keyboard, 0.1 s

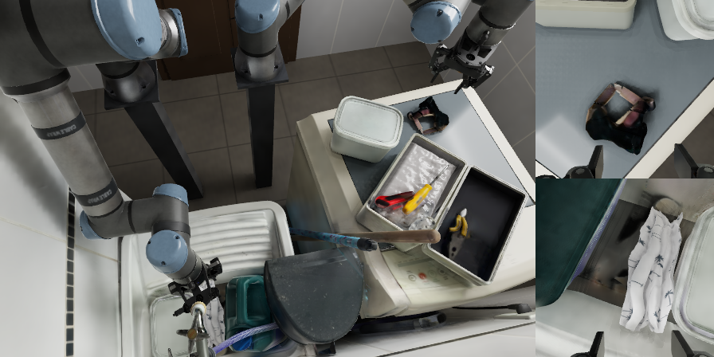R -178 946 91, 7 99 -10, -87 1 -49, 60. L 474 702 575, 0 100 0, -83 0 56, 63. Camera 1122, 0 92 40, 100 0 0

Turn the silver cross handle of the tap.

R> a1 r22 w5 k1 q5 j1
